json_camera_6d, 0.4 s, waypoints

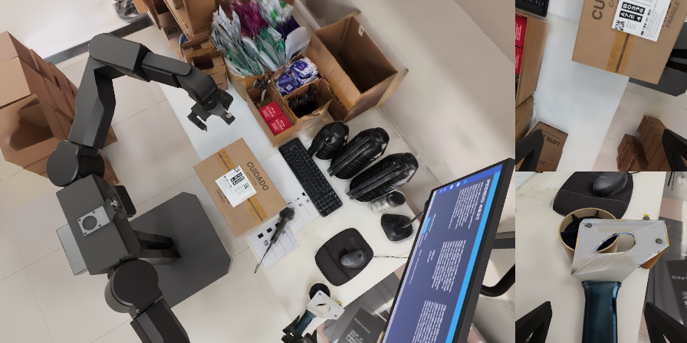R 179 570 1134, 51 -47 72, 79 60 -16, 74. L -143 -181 1035, 10 35 93, -66 72 -20, 99. Camera 1331, 0 -26 -96
{"right": {"position": [0.179, 0.570, 1.134], "rotation": [0.354, -0.649, -0.673, 0.786, 0.596, -0.162], "gripper": 0.074}, "left": {"position": [-0.143, -0.181, 1.035], "rotation": [0.744, 0.593, -0.307, -0.660, 0.723, -0.204], "gripper": 0.099}}

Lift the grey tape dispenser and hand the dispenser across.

{"right": {"position": [0.198, 0.567, 1.188], "rotation": [0.353, -0.650, -0.673, 0.785, 0.597, -0.165], "gripper": 0.075}, "left": {"position": [-0.143, -0.181, 1.035], "rotation": [0.744, 0.593, -0.308, -0.660, 0.723, -0.204], "gripper": 0.100}}
